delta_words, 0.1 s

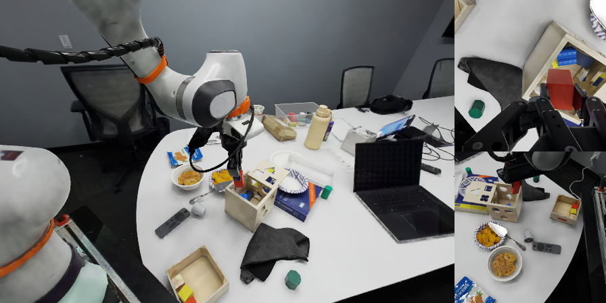R 41 399 427, 13 99 0, 18 -3 98, 30. Camera 644, 1 59 81, 100 -2 0

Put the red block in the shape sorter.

R right 40 down 17 away 33 tipnear 2 ccw 14 tipright 6 close 30
